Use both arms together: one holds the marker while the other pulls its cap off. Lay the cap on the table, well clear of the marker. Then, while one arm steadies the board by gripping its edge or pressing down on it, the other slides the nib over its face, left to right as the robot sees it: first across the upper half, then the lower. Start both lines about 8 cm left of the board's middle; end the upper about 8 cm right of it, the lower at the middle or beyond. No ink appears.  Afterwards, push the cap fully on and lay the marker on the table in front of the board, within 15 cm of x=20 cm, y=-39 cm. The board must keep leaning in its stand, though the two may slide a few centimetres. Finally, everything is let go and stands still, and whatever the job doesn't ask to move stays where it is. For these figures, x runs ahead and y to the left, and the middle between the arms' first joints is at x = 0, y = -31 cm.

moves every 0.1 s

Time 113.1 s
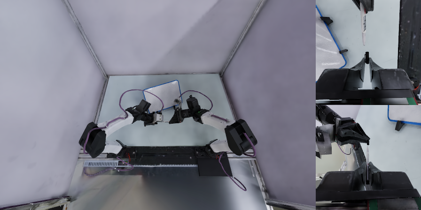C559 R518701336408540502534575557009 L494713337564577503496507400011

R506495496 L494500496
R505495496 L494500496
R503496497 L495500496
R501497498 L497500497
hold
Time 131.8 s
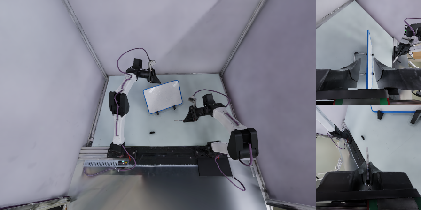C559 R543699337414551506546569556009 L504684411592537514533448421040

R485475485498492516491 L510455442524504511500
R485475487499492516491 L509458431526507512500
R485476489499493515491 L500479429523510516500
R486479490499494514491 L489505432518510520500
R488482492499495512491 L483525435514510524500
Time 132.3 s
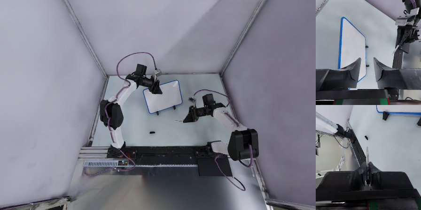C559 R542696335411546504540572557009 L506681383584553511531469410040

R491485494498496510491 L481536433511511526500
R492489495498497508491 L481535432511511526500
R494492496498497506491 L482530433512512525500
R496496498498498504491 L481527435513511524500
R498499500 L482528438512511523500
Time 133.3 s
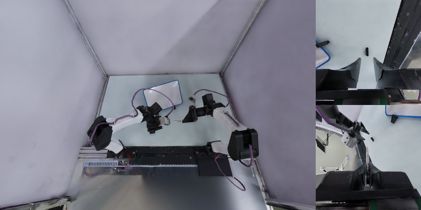C559 R540692334408538500531576557009 L491718326532595495507493401040

L501521497508497502500
L506510507507495497500
L510501511507495494500
L513494511506496494500
L512493509504496494500
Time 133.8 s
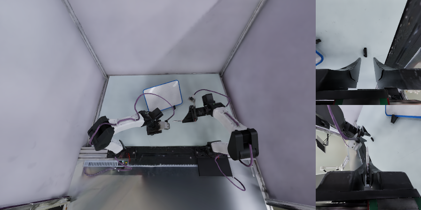C559 R540692334408538500531576557009 L490723325528596500508497400040

L510493508503496495500
L510493507503497495500
L509493506503497495500
L508494505502498496500
L505494504502499497500
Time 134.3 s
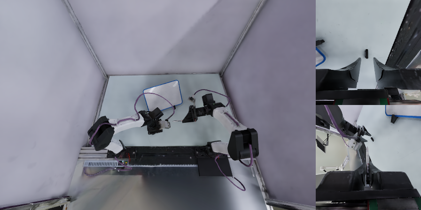C559 R540692334408538500531576557009 L491723326530595502511499401040

L503495502
L502495502
L502496501
L501498501
hold
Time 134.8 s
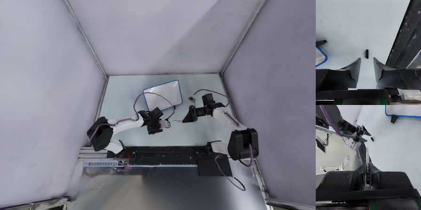C559 R540692334408538500531576557009 L492722327532595503511500401040

hold
L497506500500501500496
L494513500
L490519499500501500495
L486525496
L486524497
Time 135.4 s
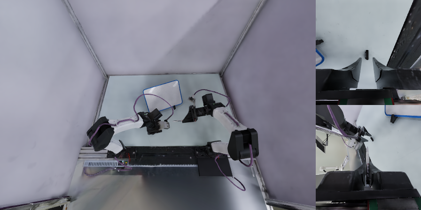C559 R540692334408539500532576557009 L490726326532595503511500401035

L491521499
L495518499
L496518498
L495519497
L494520497498502501500
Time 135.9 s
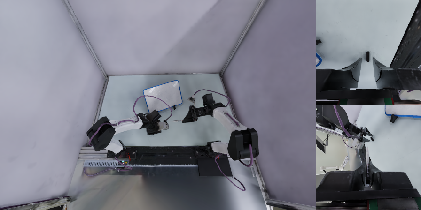C559 R540692334408539500532576557009 L490729327534594506511502401035

L494519496497502502500
L493517495497502503500
L493514494497502503500
L493512494497502503500
L492512494497502503500
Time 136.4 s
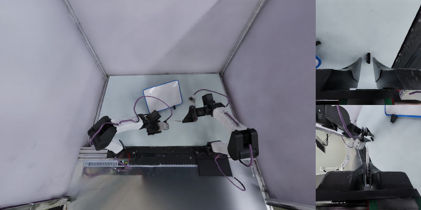C559 R540692334408539500532576557009 L490730328534594506511502401035

L492512493496502503500
L492511493496501503500
L495508495497501502500
L498503497
L498503498
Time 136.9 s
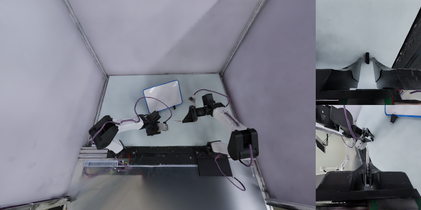C559 R540692334408539500532576557009 L489733327532595504509501400035

L498504498
L498505498
L498505498
L498505498
L498505498
L498505498
L498505498
L498505498
L498505498
L498505498
L498505498499500501465
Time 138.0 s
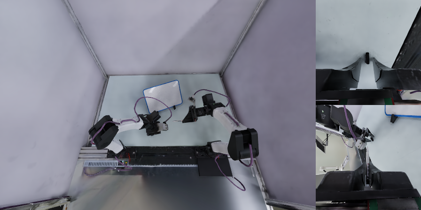C559 R540692334408539500532576557009 L489733327533594503509500400029

L498505498499500501465
L498505499500499501477
L496503500501499502490
L496503499501499502490
L496503499501499502490
R486505501 L496487504502501498490
R472510502 L496471508502502495490
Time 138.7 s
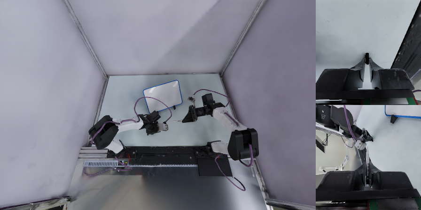C559 R538693334408539499531575558009 L489732326534594502508499400011

R462514503 L500454518505506485490
R461516506500503500492 L507439527507509476490
R466512512501506500492 L518435530509512471490
R469511514501506500492 L526437529509514471490
R474511513500506500492 L530451516506513479490
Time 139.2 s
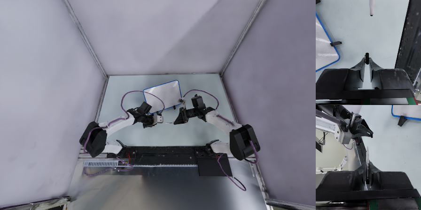C559 R525697333408540496530575559009 L490717336556583505503504400011

R477511511499506500491 L531462507504510486490
R485509509499506501491 L524472501503507491490
R492506507499505501491 L517480500502504494490
R497504505500504501491 L512485499501503496490
R499504503500503500491 L510486501501502497490
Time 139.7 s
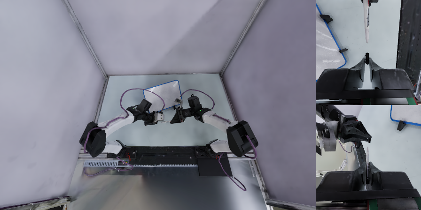C559 R520699335408539498531575559009 L494712337562578503498505400011

R499505502 L509486501501502497490
R500505501 L509486501502502497490
R500505500 L508487501502501497490
R500503500 L505491500
L502495500
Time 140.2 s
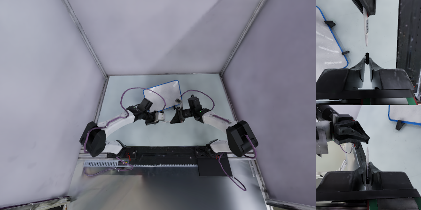C559 R520700336408540500532575558009 L496710338564577503496507400011

L500496500
L500497500
L499498500
L500498500
L500498500
hold
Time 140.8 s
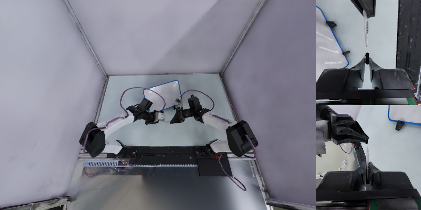C559 R520700336408539500533575557009 L496709338564577503497507400011

hold
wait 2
L503501500
L506502500500500499490
L507502501
L505502503
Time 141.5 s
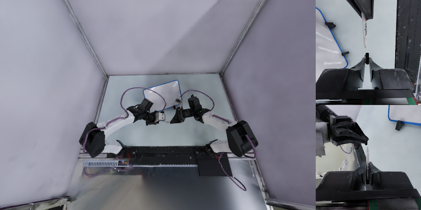C559 R520700336408539500533575557009 L497709337564576503497506400011

L504502504
L503502504
L503502504
L503502504
L503503504
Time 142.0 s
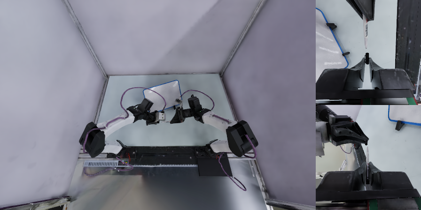C559 R520700336408540500533575557009 L498708337565576503497507400011

L502503503
L501503501
hold
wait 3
L500501499
L502500499499499501490
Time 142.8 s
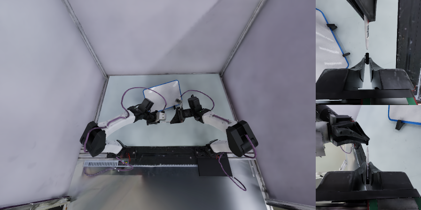C559 R520700336408540500533575557009 L499709338565576503497507400011

L503500499
L504499500
L504498502
L505496503
L505496503
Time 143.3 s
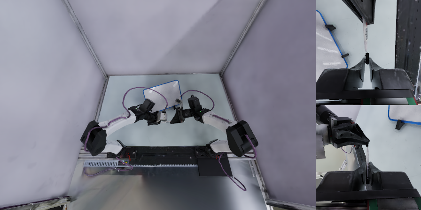C559 R520700335408540500533575557009 L500709337565576502497506400011

L505496503
L504496502
L503497501
L502497501
L502498501
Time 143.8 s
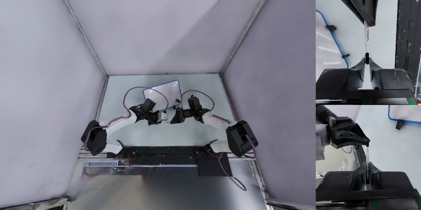C559 R520700335408540500533575557009 L501709337564576503498506400011

L501498501
L501498501
L501498501
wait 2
L503498500
L506498500
L511496500
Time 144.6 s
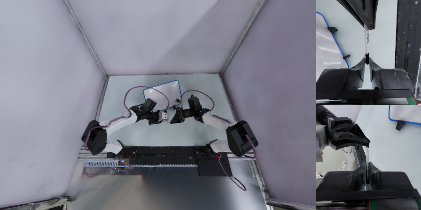C559 R520700336408539500532575557009 L503708337565576503497506400011

L515495499
L516494499
L517494499
R498501500 L522484500503502494490
R497501500501500500492 L527475501505505488490
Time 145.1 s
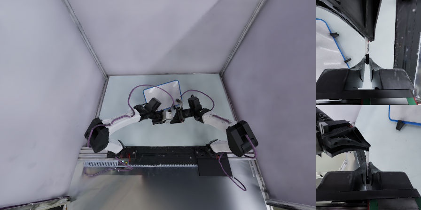C559 R520700336408539500532575557009 L508706337564577503498506400011

R496502500 L534464502508507482490
R495502501502499500492 L544453503510510476490
R494502501 L554441504512512470490
R492502501503499500492 L564430505515515465490
R492502501503499500492 L563430505515515465490
R493502501503499500492 L561431505514515465490
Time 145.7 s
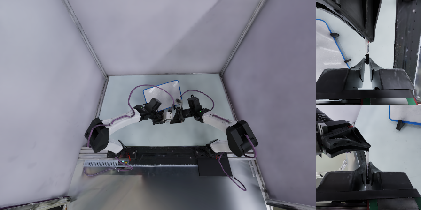C559 R520700335408539500532575557009 L509706337564576504498506400011

R493502501503499500492 L561431505514515466490
R493502501503499500492 L561431505514515466490
R494502501 L550443505512512472490
R495501501502500500492 L540455504510509478490
R497501501 L530467503507507483490
R498501501501500500492 L519478502505504489490
R499501501 L509490501502502495490
R500500500500501500492 L499502500500500501490
L500501500
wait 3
R500500500500501500532
R500500500500500500532
R500500500500500500528
hold
L499502500
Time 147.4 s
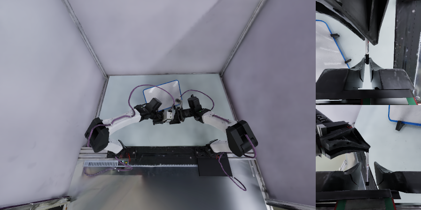C559 R520700336408539500532575558040 L509705337564576503497507400011

L499502500
L499501501
R518494498 L499501500
R536488497
R551481494
R558474492
R556472495500502502500 L493522495498496511490
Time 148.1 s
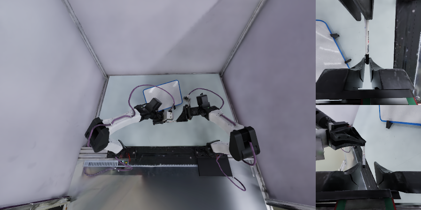C559 R532697339409541506537574556040 L509706337564576503497507400011

R555475498498507503500 L488543489495493522490
R546479498497509503500 L484560484493491530490
R537479499498508504500 L479566482492489534490
R520482496499504504500 L480553488495490527490
R511485494500501505500 L484538495498491518490
